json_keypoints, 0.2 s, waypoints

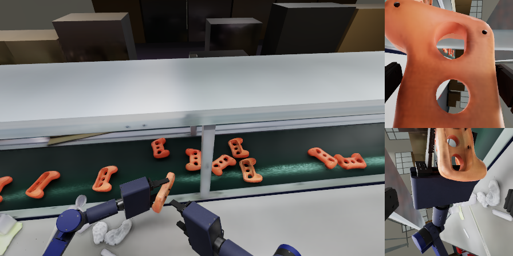R 294 39 247, 63 71 -32, -28 -18 -94, 81. L 417 96 195, 49 -86 -15, 5 -14 99, 69. Base. Camera 45 -3 794, 76 0 -65, 0 -100 0
{"right": {"points": [218.8, -45.8, 285.7, 308.4, 48.3, 294.6, 279.9, 29.8, 199.1]}, "left": {"points": [358.4, 199.5, 213.0, 418.9, 89.9, 239.7, 414.5, 102.3, 151.2]}, "base": [0.0, 0.0, 0.000]}

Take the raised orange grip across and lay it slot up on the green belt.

{"right": {"points": [219.7, -37.5, 284.6, 309.5, 56.6, 294.2, 280.6, 38.7, 198.0]}, "left": {"points": [313.0, 206.6, 222.3, 388.5, 110.0, 247.9, 372.9, 106.0, 177.8]}, "base": [0.0, 0.0, 0.001]}
